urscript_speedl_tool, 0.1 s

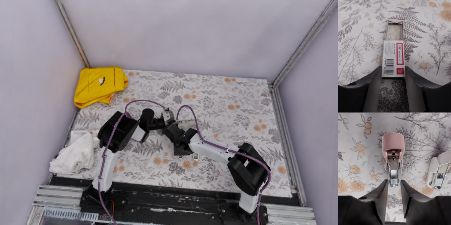R 73 947 346, 0 94 35, 100 -1 3, 23. L 55 970 507, 94 22 25, 25 1 -97, 37. Camera 987, 1 86 52, 100 -2 0

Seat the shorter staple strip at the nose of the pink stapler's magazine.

speedl(in_tool([0.000, 0.000, 0.000, 0.00, 0.00, 0.00]), a=5) # right
rq_move(180) # right
speedl(in_tool([0.000, 0.000, 0.000, 0.00, 0.00, 0.00]), a=5) # left
rq_move(158) # left
